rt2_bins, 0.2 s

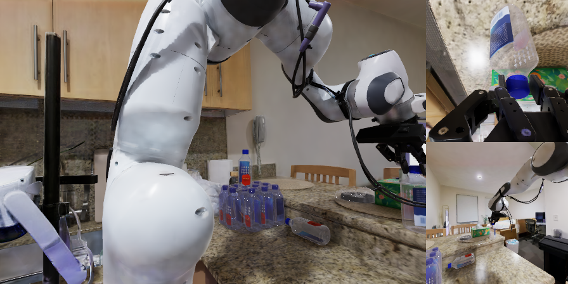R 704 -173 287, 48 -12 -87, 24 97 0, 36. Camera -104 -280 367, 62 78 3, 79 -62 -3

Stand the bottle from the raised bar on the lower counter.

0 128 128 128 128 128 128 254
